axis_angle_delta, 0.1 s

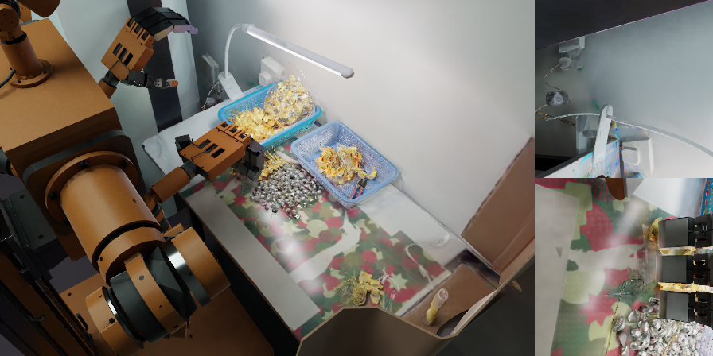R 367 95 31, -4 3 -100, -76 65 5, 47, tips -131 -52 132, -146 -105 131, -124 -134 129, -102 -160 117. L 406 434 164, 57 2 -82, 54 75 39, 121, tips -132 38 143, -217 178 106, -192 209 104, -161 233 94. Camera -44 -709 1049, 37 53 -76, 82 -58 0

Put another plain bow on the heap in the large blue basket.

right position: 0.2 0.1 -0.8; rotation: 0.50 -0.39 -0.77 0.1; gripper: 4.6; thumb: 0.0 0.0 0.0; index: 0.1 0.1 -0.1; ring: 0.1 0.1 0.0
left position: 0.0 0.2 -0.1; rotation: -0.56 -0.81 0.19 0.1; thumb: 0.0 0.0 0.0; index: 0.1 0.0 0.1; middle: 0.1 0.0 0.1; ring: 0.1 -0.1 0.1
